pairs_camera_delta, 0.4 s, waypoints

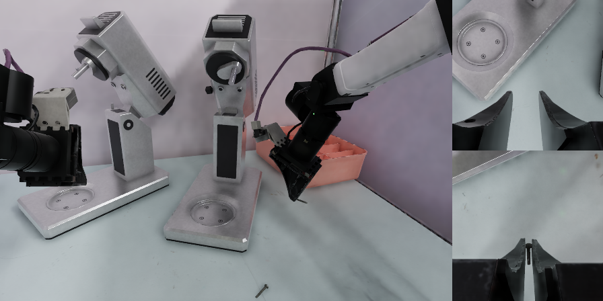R 149 95 636, -37 76 53, 54 -29 79, 7. L -279 48 522, 0 10 99, 100 -1 0, 26. Camera 399, 2 -92 -38

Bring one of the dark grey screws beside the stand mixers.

R: position x=-60 y=+5 z=-53 rotation rx=-0.6 ry=-19.1 rz=-5.7 grip=-7 | L: position x=-6 y=+39 z=-20 rotation rx=-3.0 ry=+10.5 rz=+6.4 grip=-1
